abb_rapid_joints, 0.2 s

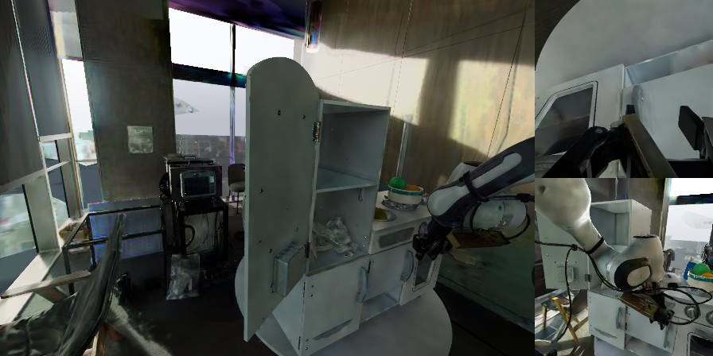R joints -13 -17 -25 -153 -8 156 -12, 386 -277 359, 27 -13 -95, 35 94 -2, 46. Camera 47 490 759, 87 -43 -23, -44 -90 3
MoveAbsJ [-13.5,-16.5,-24.8,-153.3,-7.9,155.6,-11.9], vmax, fine, tool0;
g_MoveTo 45.6;

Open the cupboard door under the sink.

MoveAbsJ [-11.0,-12.4,-27.0,-151.2,-3.4,160.0,-13.2], vmax, fine, tool0;
g_MoveTo 45.3;
